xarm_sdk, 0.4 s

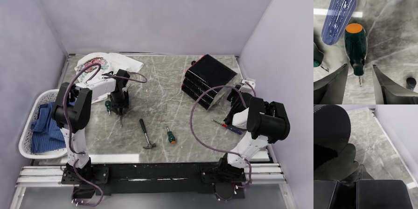R 410 -431 101, 95 -29 -11, -30 -95 0, 0. L 325 178 20, 9 2 -100, 7 -100 -1, 43. Camera -123 9 860, 50 -2 -86, -2 -100 2
right.set_servo_cartesian([410.0, -430.8, 100.7, 180.0, -83.6, -17.2])
right.set_gripper_position(0)
left.set_servo_cartesian([325.0, 177.5, 19.7, -179.2, -5.1, 3.7])
left.set_gripper_position(440)

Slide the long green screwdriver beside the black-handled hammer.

right.set_gripper_position(3)
left.set_servo_cartesian([316.6, 178.6, 9.5, -179.2, -3.4, 3.8])
left.set_gripper_position(155)
